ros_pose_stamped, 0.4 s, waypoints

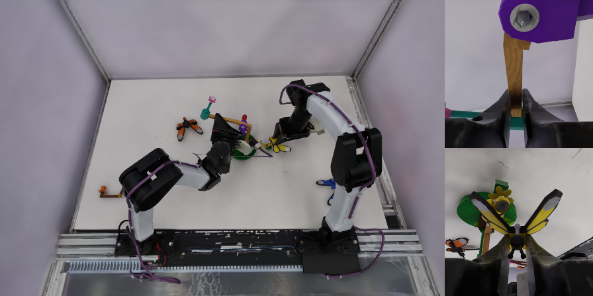R 340 -160 117, -5 17 -98, -98 -20 1, 18. L 394 49 187, 99 -16 -1, 1 18 -98, 12. Camera -150 17 968, 48 2 -88, -1 -100 -3
right_pose: {position: {x: 0.3400, y: -0.1601, z: 0.1169}, orientation: {x: -0.772, y: 0.629, z: 0.072, w: 0.050}}
right_gripper: {position: 0.0176}
left_pose: {position: {x: 0.3940, y: 0.0489, z: 0.1872}, orientation: {x: -0.411, y: 0.582, z: -0.489, w: 0.503}}
left_gripper: {position: 0.0116}

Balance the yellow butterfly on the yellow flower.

right_pose: {position: {x: 0.3542, y: -0.1487, z: 0.1058}, orientation: {x: -0.767, y: 0.635, z: 0.070, w: 0.061}}
right_gripper: {position: 0.0000}
left_pose: {position: {x: 0.3941, y: 0.0487, z: 0.1873}, orientation: {x: -0.413, y: 0.581, z: -0.486, w: 0.506}}
left_gripper: {position: 0.0000}
